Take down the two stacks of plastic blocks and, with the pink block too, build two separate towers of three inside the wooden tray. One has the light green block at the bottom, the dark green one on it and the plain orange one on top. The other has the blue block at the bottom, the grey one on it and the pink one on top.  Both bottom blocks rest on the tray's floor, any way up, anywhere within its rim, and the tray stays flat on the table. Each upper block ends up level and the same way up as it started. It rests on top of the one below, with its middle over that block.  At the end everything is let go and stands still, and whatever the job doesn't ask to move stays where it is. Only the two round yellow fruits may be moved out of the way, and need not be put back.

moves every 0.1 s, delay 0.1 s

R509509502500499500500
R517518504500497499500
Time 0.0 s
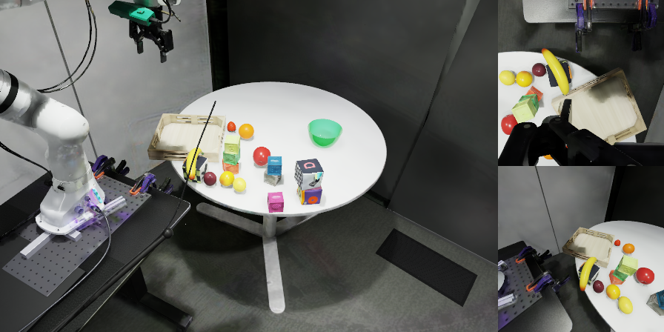C541 R421633530488599500413489548088e343577450

R527528506500496499500
R534536506500494498500
R537540506500493498500
R531533504500494498500
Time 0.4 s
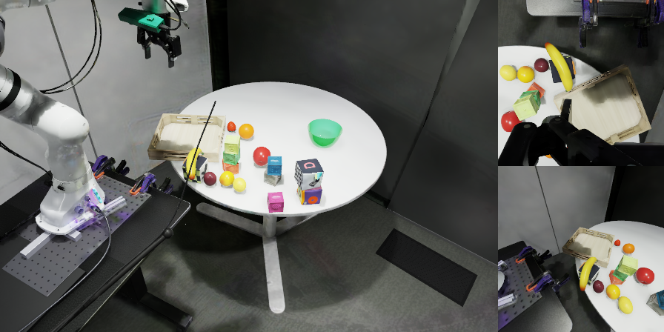C541 R427639532488599501412489546088e345575453

R531532504500494498500
R532532505500493497500
R534535505500493497500
R529530504500493497500
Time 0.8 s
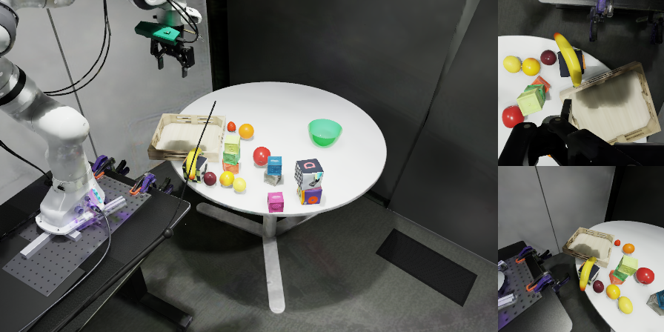C541 R436649534489599501410490542088e351573459

R529532504500493497500
R531533504500493497500
R534536505500493497500
R529531503500494497500
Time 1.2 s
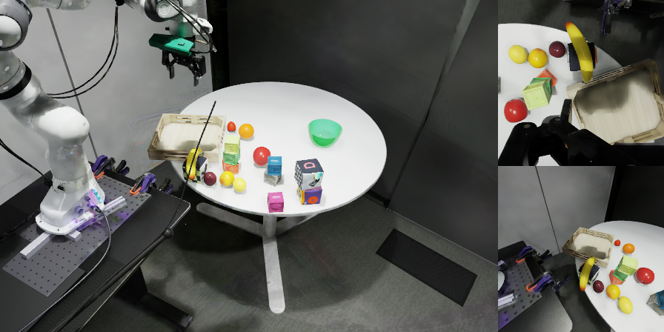C541 R444658536491600500408491538088e356572464

R529532504500494497500
R530533505500493498500
R532536507500493498500
R528530506501494498500
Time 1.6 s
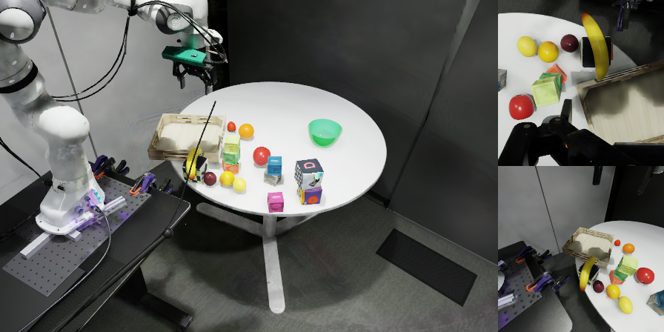C541 R453667537493600499406494533088e361571471

R529531508501494499500
R530531510502494499500
R534533511502494499500
R530528510502495499500
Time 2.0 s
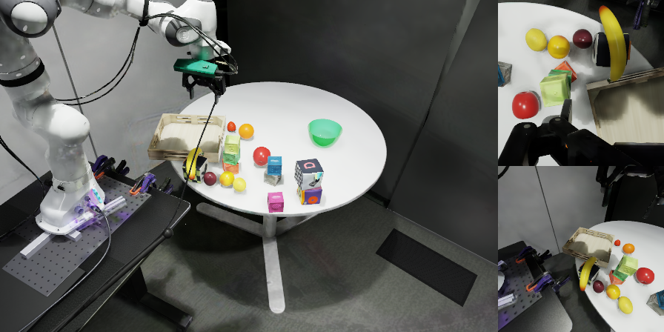C541 R460677538495600498404495528088e367572479

R531531510501494499500
R531532511502494499500
R534535511502494498500
R530530509501495498500
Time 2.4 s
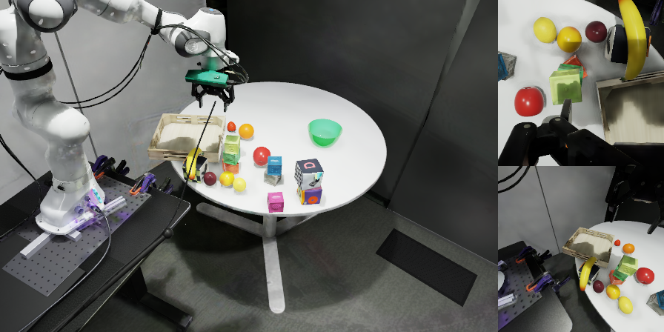C541 R467687540495600499403496523088e373573488

R530532508501495498500
R530534507501494498500
R530534507502494499500
R528532505502495499500
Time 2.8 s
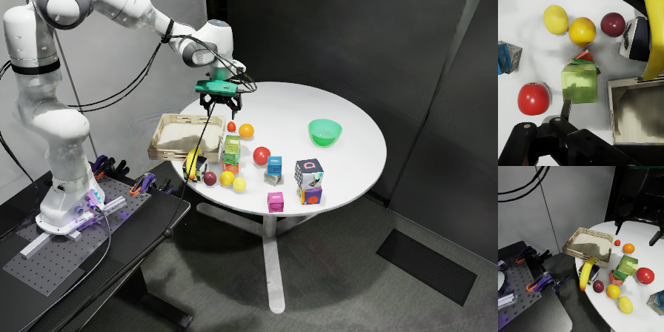C541 R474697542497600498402497519088e379577497

R522522505502496499500
R518518506502497499500
R514515507502497499500
R512514507502498499500
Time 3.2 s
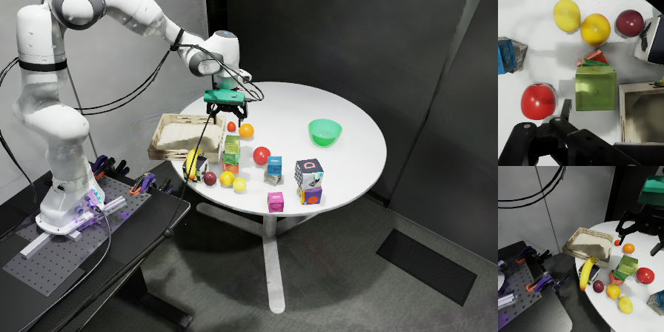C541 R479705542497600498401498516088e384580503

R510513506502498499500
R509512505503498499500
R509510505503498499500
R509509504503498499500
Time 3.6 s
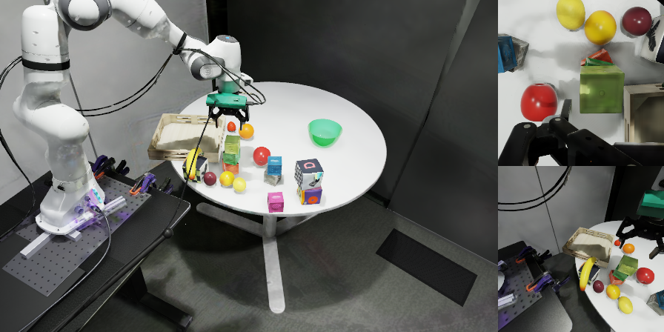C541 R480709543498600497401498514088e386582506

R509509505503498499500
R508508505503498499500
R507505505
R506503505
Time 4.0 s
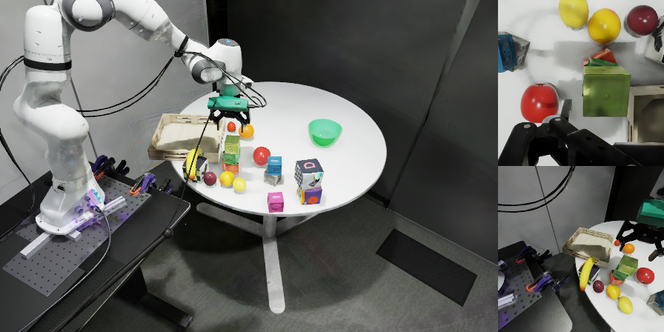C541 R481712543499600498401499513088e387583507

R505500504
R505499504
R505499504
R505499504
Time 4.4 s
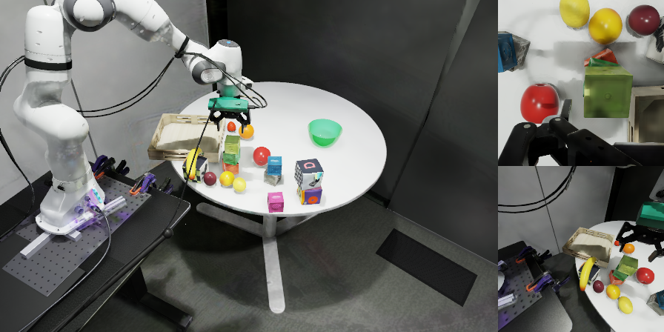C541 R481712543499600498401499513088e388584508

R504499503
R503500502
hold
hold
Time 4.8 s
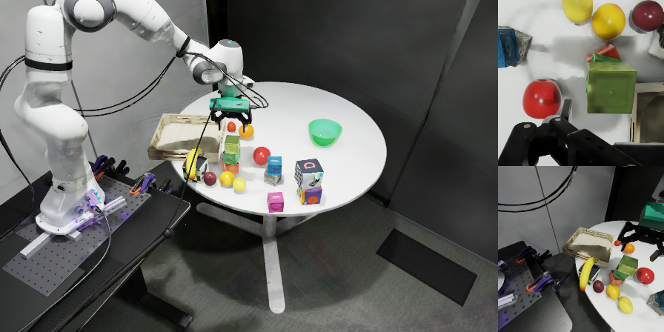C541 R483712544499600500401499512088e388584508

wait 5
R499511498
R498523497
R498531497
R497535497
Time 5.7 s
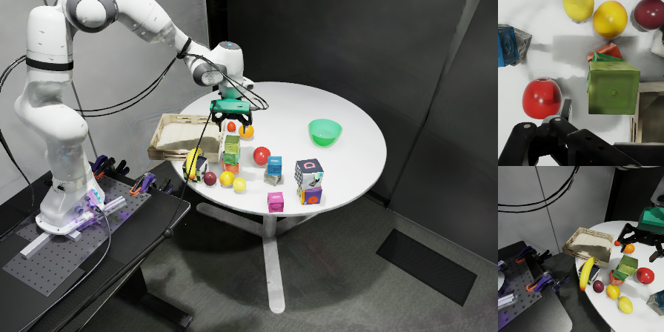C541 R483715544499600501401499512088e389585509

R497534497
R497531497
R497521498
R497511498
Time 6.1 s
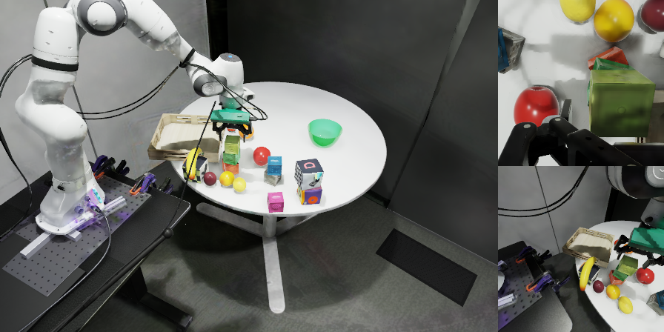C541 R483725544499600500401499512088e393589513

R498503499
R498498499
R498497499
R498497500
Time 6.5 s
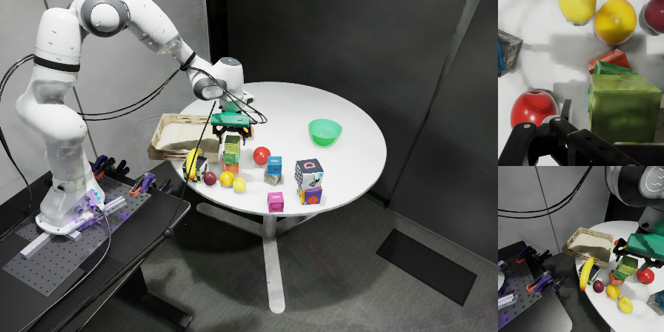C541 R483727543499600500401499512088e394590514

R497497500500500500460
R497497500500501501460
R497497500500501501460
R497498500500501501460
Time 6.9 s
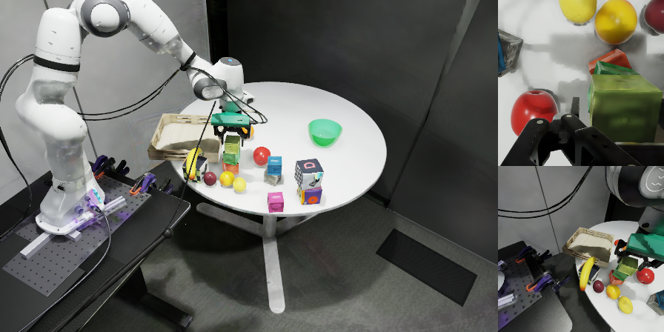C541 R483727543499600500401499512069e394590514

R497498500500501501460
R497499499500501501460
R496500499500501501460
R496500498500501501460
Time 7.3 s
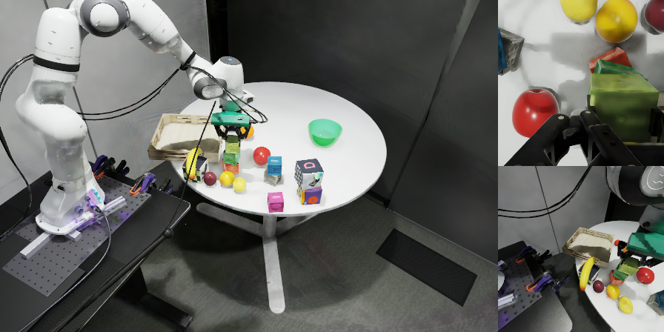C541 R483726544499600500401499512048e394590513

R496500499500501501460
R497500499
R497500499
R498500499
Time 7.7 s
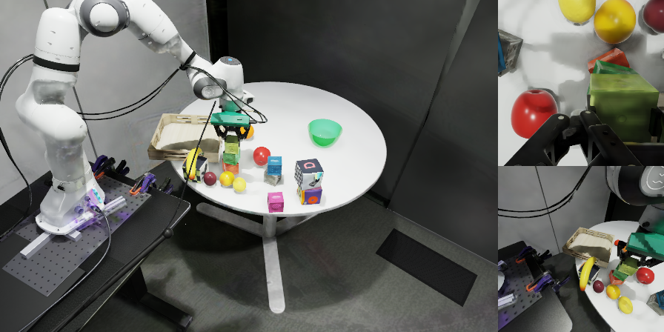C541 R483726543499600500401499513048e394589513

hold
R498489503
R496477506
R490476518
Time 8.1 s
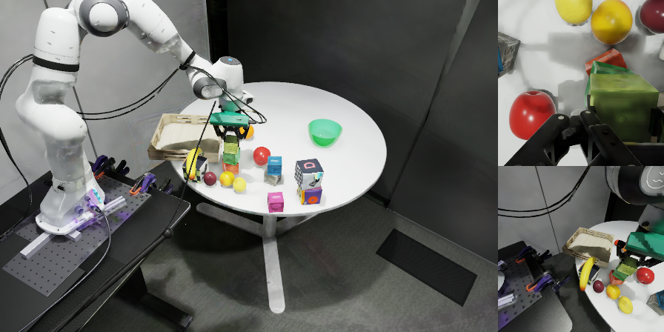C541 R482726543498600500401498513048e393589513

R484479529499498499490
R479485536498497498490
R482492530497497498490
R481501529497497498490
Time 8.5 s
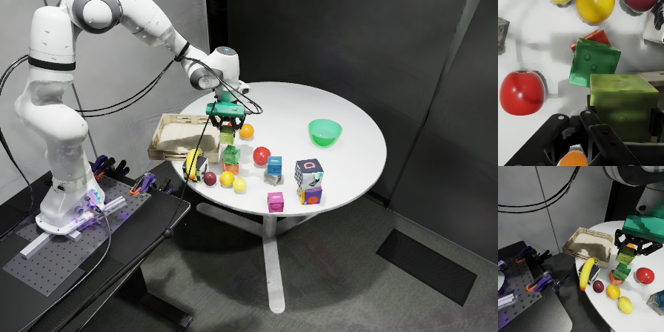C541 R477720552497600503401497513048e389586512

R482506528497497498490
R482509531497497498490
R487509526497498498490
R488512529497498497490
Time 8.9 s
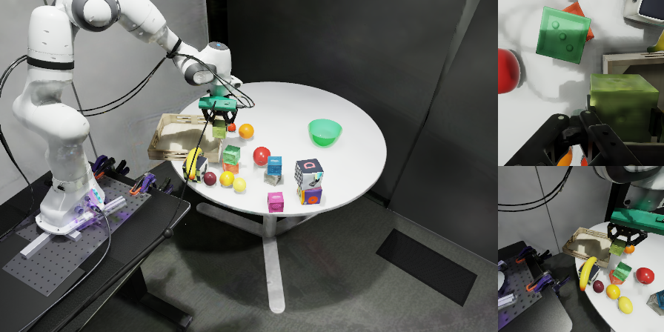C541 R469720562496600503401496512048e387586514

R489516531497497497490
R489520535497497496490
R494519531497497496490
R496521534497498495490
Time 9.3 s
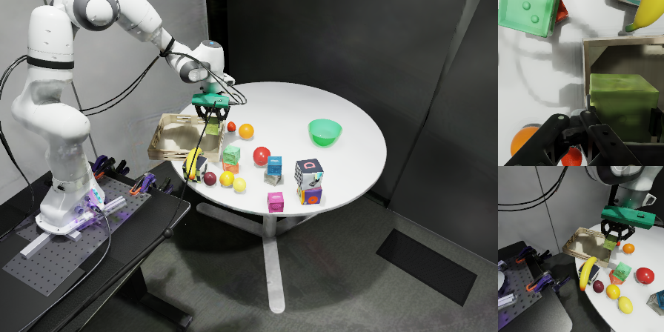C541 R461723571494600502401494510048e385587517

R498522536498498495490
R497524540498498495490
R500522535498498495490
R498524537498498495490
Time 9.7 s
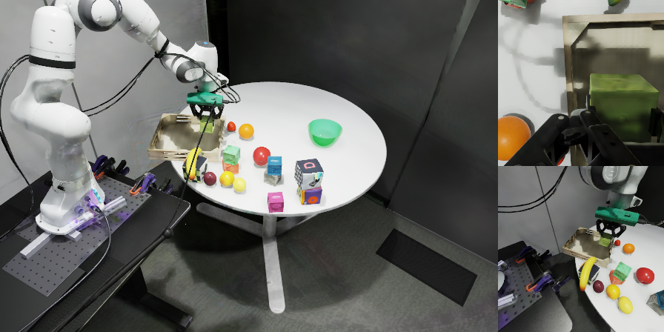C541 R454727580494600501401494509048e384589521

R497526539499497495490
R495528542499497495490
R498525537499498495490
R498528538499498495490
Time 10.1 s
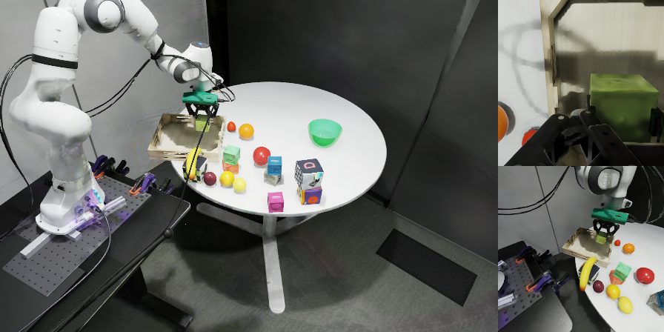C541 R449732589495600500400495508048e384593526

R498529538499498495490
R498530539500498496490
R498530537500498496490
R502531530500498496490
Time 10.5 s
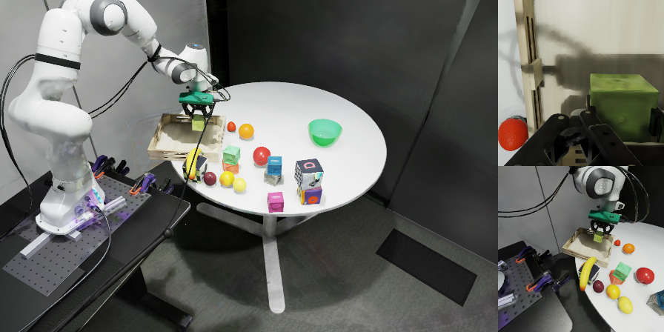C541 R444738598495600500400495506048e383598532

R506530523500499496490
R509528518500499496490
R510525515500499496490
R509522514500499496490
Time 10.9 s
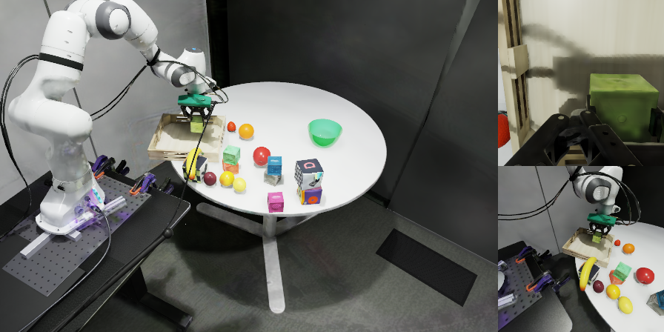C541 R442743602495600499400495506048e384602536

R509520514501499496490
R508520514501499496490
R508519514501499496490
R507520513501500497490
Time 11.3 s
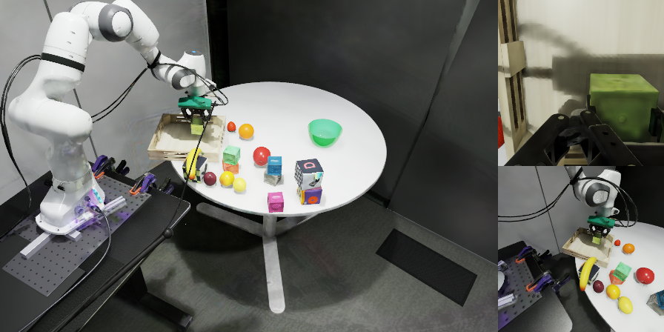C541 R441747603496600499400496505048e384604537

R508517512501500497490
R508514511501500497490
R509512510501499497490
R509510510501499497490
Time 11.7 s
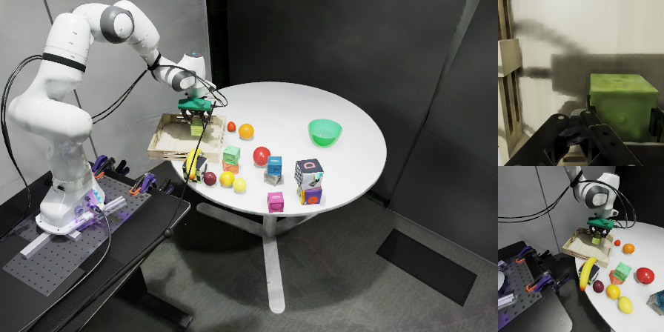C541 R441749604496600499400496506048e385606539

R509510510501499497490
R509510509501499497490
R507509508
R505508505
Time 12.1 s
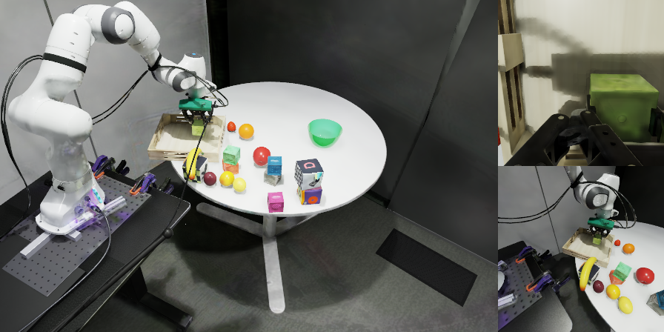C541 R442750605497600500400497505048e385607539

R503504503
R502501501
R501498499
R501498499
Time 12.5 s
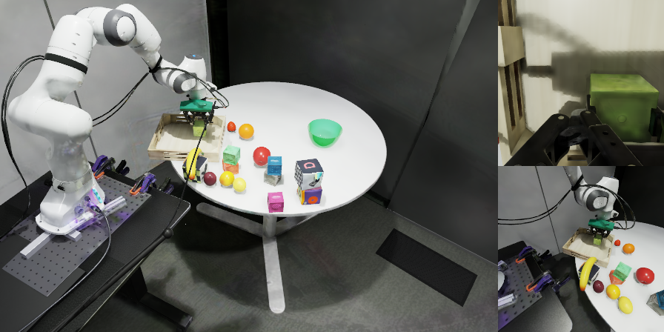C541 R443752607498600500400498505048e385609541

R500498498
R500499498
R500499498
R499499498
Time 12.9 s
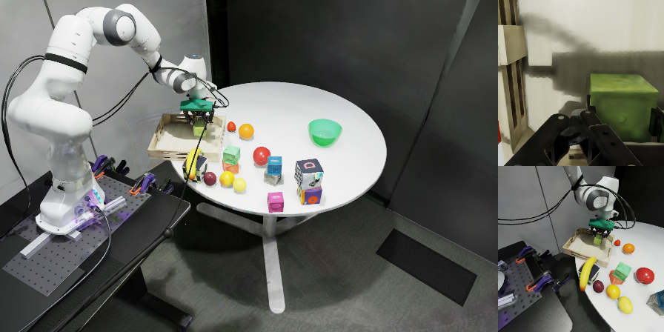C541 R444752607499600500400499505048e385609541

R499499498
R499499498
R499499498
R498499498
R498499498
R498499498
R498499498
R498499498
R498499498
R499499498500500500524
R499499499500500500524
R499498499500500500524
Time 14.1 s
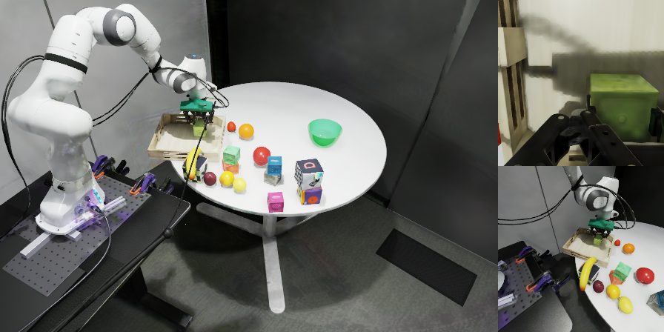C541 R443752606499600500400499505052e385609541

R500498500500500500516
R500498500500500500507
hold
hold
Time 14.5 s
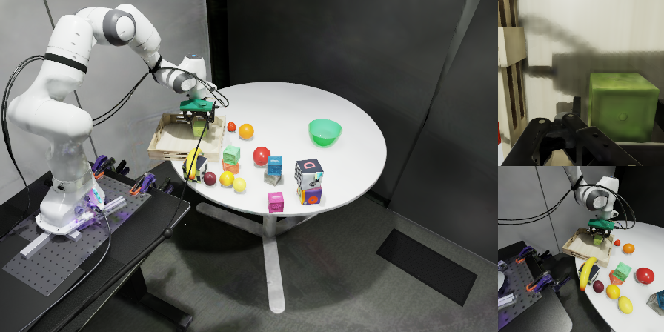C541 R443751606499600500400499505072e385609541

hold
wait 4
R500488500500500500514
R500475500500500500514
R509462483500502500511
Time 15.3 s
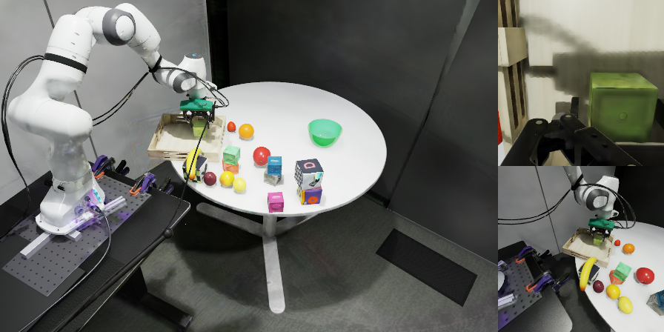C541 R444750606499600500400499505080e385608540

R518453466499504500500
R523458455499505501500
R523466450499505501500
R522475452499504501500
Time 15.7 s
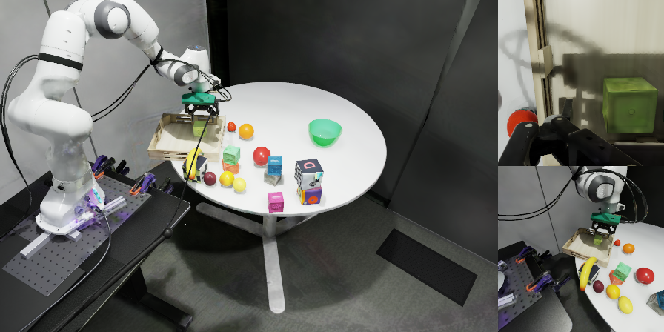C541 R449739600500600501401499510086e384601535

R515484462
R516487464499502501500
R517487464499503500500
R521486461499503500500
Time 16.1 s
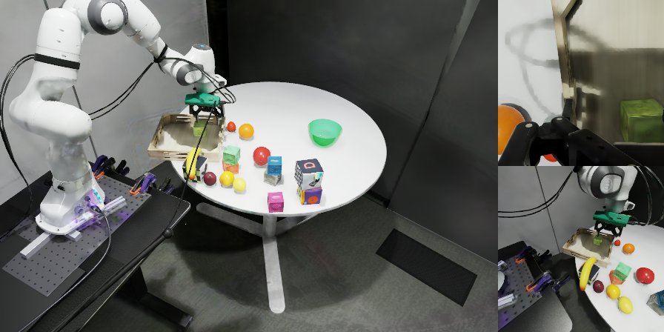C541 R455734588499600501401499516086e385595528

R519487467
R520486466499502500500
R521486464499502500500
R523486461499503500500
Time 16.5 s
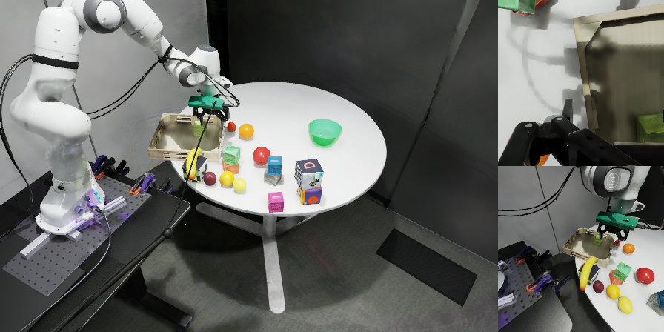C541 R461730577499600500402499521086e386592524

R520488467
R521488465499502500500
R522488464499502500500
R525487461499503500500
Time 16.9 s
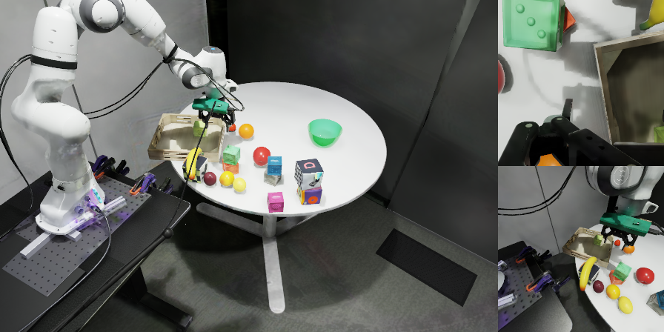C541 R467727567499600501404499526086e387590519

R522489467
R522489466499502500500
R520491469499501500500
R519492470499501500500
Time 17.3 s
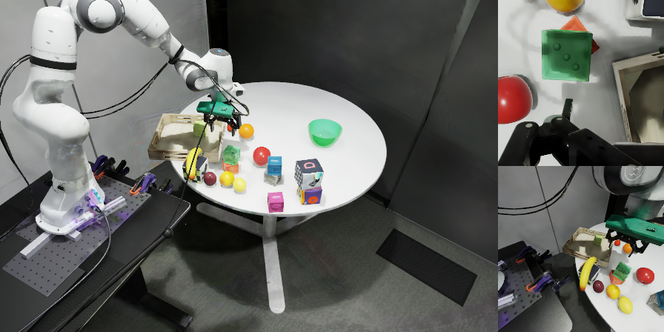C541 R473725557499600501405498531086e389588516

R518493473499501500500
R516494478
R513495483
R511497487499499500500
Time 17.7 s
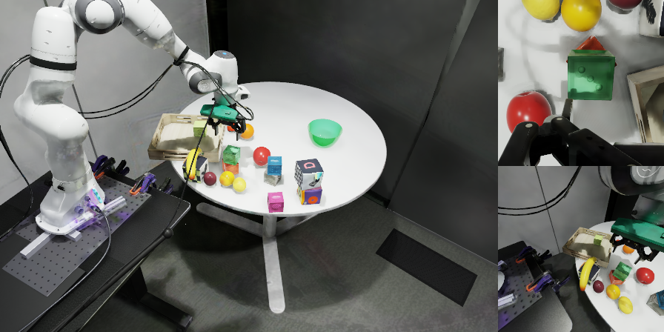C541 R477724549498600501406498535086e390588513

R510498489
R510499490
R510500490
R510501490
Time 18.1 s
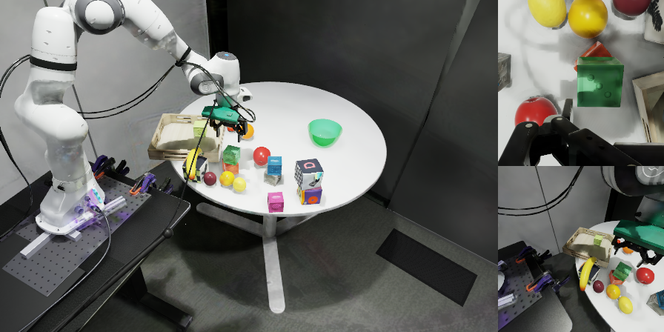C541 R479723546498600501407498536086e391587512

R511501489500498500500
R509501492
R508501495
R507501498
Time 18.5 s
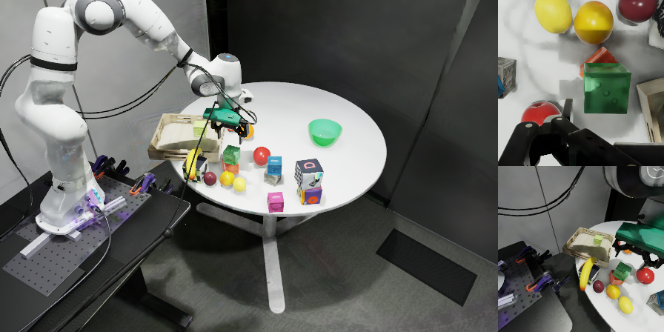C541 R480724543498600500407498536086e392587512

R506501500
R506501501
R506501501
R505501502
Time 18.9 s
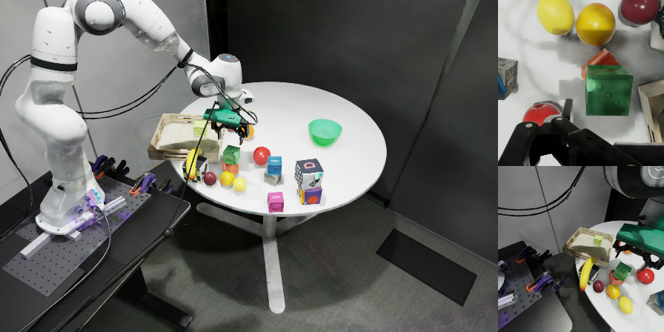C541 R481724543498600500406498535086e392587511

R505500503
R505500503
R504501502
R503502501
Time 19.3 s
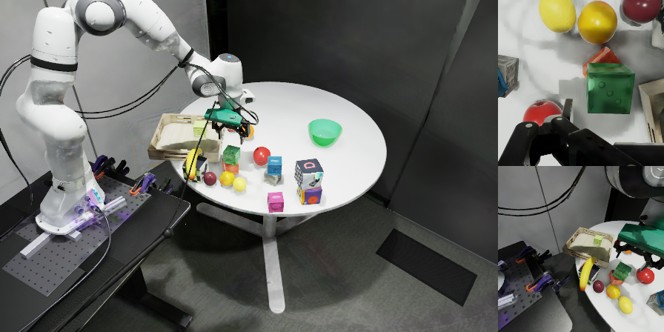C541 R481723543498600501406498534086e392588511

R501502500
R501502499
hold
hold
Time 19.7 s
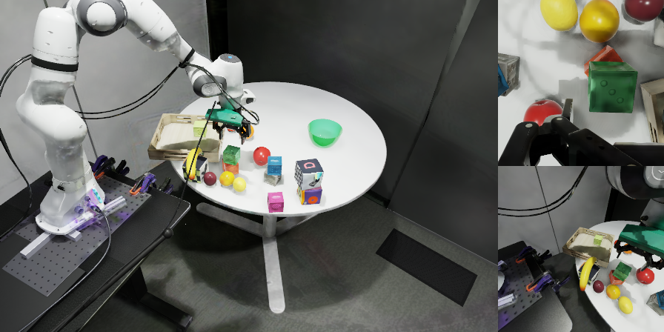C541 R482724543498600501406498534086e393588512

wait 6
R497514500499501500500
R495529501499502500500
R495529502
R498532502
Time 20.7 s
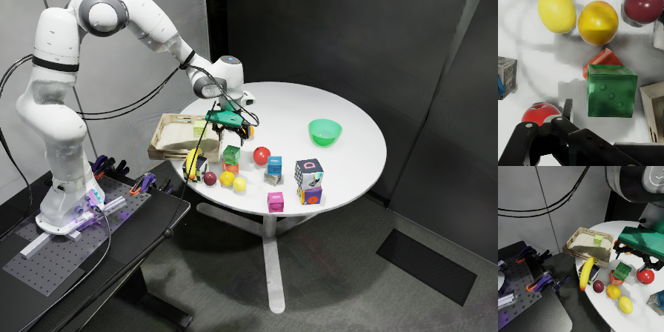C541 R481727543497600499406497534086e394589513

R501531504501503498500
R504531504502503497500
R505531505503503497500
R505523505503503497500
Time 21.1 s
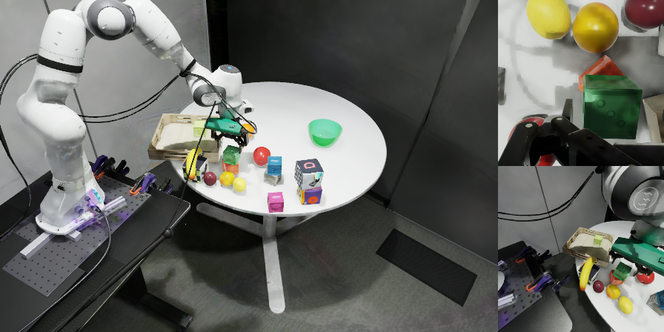C541 R479735542497600498406497534086e397593516

R505515505503502498500
R506507505503501498500
R506503505503501498500
R505502505503501497500
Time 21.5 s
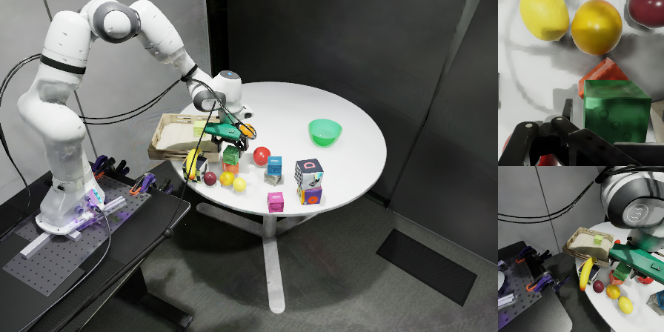C541 R480740542497600498406498535086e399595517

R504502505503501498500
R502503504502501498460
R501503501501501499460
R500502500500500499460
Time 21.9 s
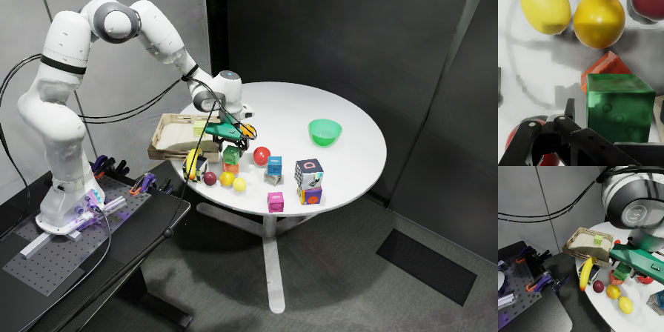C541 R481740544498600500407498536078e399596517

R499501499500500500460
R499500500500500500460
R499499500500500500460
R498499500500500500460
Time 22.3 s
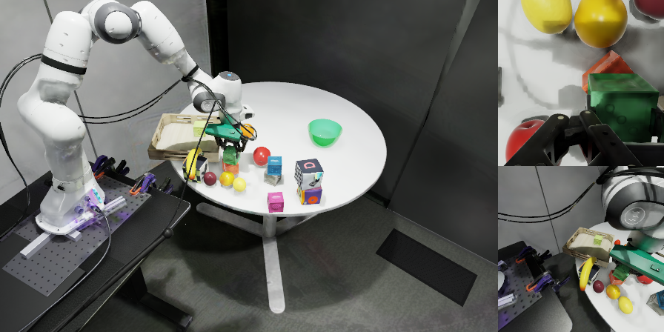C541 R481740544499600500407499536048e399596517

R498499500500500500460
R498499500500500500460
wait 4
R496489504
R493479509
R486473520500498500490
